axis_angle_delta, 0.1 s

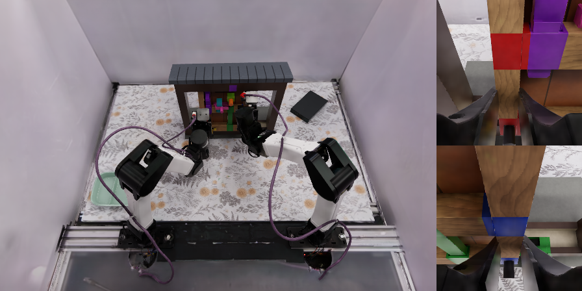R 442 -66 139, 94 1 -35, 0 -100 -1, 20. L 438 104 137, 100 1 0, 1 -100 -1, 20. Camera -179 23 949, 51 2 -86, 0 -100 -2

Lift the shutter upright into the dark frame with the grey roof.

right position: 0.8 0.0 -0.3; rotation: 0.00 -0.96 0.29 3.5; gripper: 0.0
left position: 0.8 -0.2 -0.1; rotation: -0.17 -0.97 -0.15 3.1; gripper: 0.0
